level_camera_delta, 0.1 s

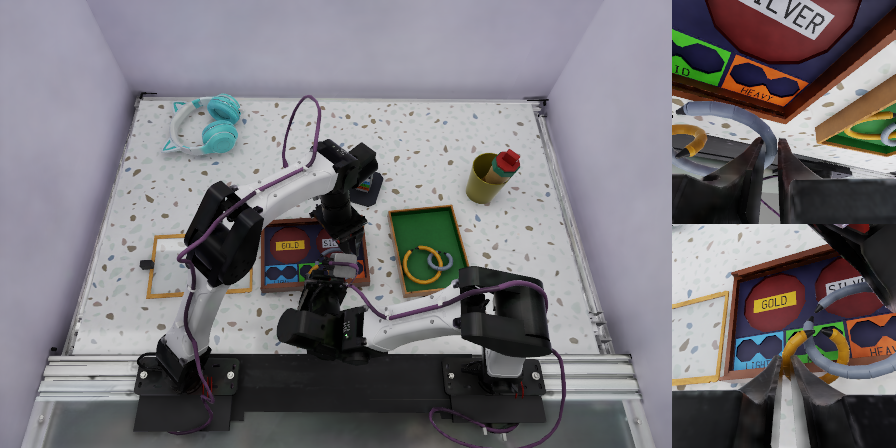R -38 870 351, -16 30 94, 94 33 6, 9. L 42 885 413, 10 98 -18, 84 1 54, 10. Camera 964, 1 88 48, 100 -1 0

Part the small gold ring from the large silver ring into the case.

R493484514495504521491 L492494516496475507490
